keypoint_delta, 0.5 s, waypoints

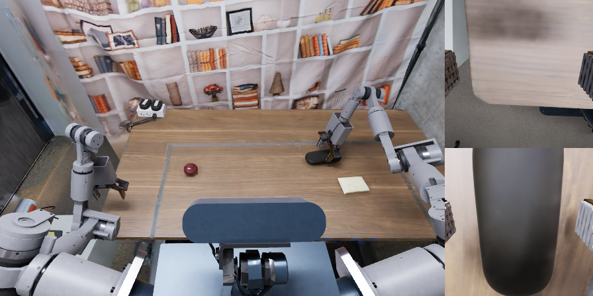R 447 871 774, -12 99 -2, -18 0 98, 81. L -405 821 518, 1 100 -2, 100 0 5, 81. Camera 917, 0 73 68, 100 0 0

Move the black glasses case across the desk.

R493533502499501501501500501 L500500500500500500500500500
